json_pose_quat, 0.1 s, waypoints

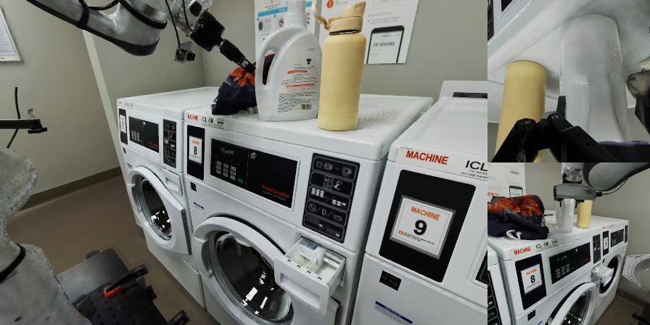R 595 -2 141, 54 -52 -66, 69 73 0, 70. Camera 69 -468 168, 66 64 -40, 68 -73 -5
{"arm": {"position": [0.595, -0.002, 0.141], "rotation": [0.382, 0.337, 0.847, -0.153], "gripper": 0.070}}

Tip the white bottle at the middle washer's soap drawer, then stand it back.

{"arm": {"position": [0.617, -0.014, 0.133], "rotation": [0.377, 0.343, 0.847, -0.150], "gripper": 0.069}}
